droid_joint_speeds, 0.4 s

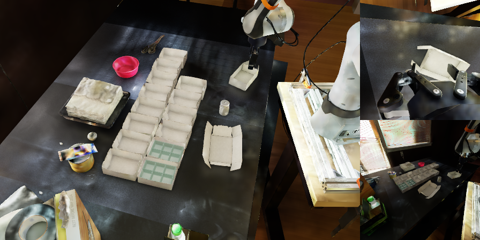R joints -8 12 -42 -152 24 161 -57, 246 -343 71, 0 -2 -100, 24 97 -2, 80. Camera 580 717 916, -1 -65 -76, -100 1 0

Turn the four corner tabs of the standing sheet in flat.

[-0.09, 0.02, 0.04, 0.04, 0.01, -0.02, -0.14, 0.07]
